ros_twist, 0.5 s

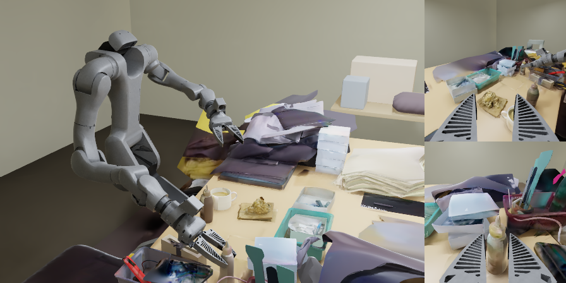R 594 -482 86, 87 -14 -47, -16 -99 0, 49. L 418 118 230, 61 -72 -33, -77 -64 0, 80. Camera 954 -1609 892, -32 88 -34, 94 34 0

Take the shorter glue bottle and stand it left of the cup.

right_twist: {linear: {x: -0.003, y: 0.004, z: 0.035}, angular: {x: 0.00, y: 0.01, z: 0.00}}
right_gripper: {position: 0.043}
left_twist: {linear: {x: 0.000, y: 0.000, z: 0.000}, angular: {x: 0.00, y: 0.00, z: 0.00}}
left_gripper: {position: 0.081}
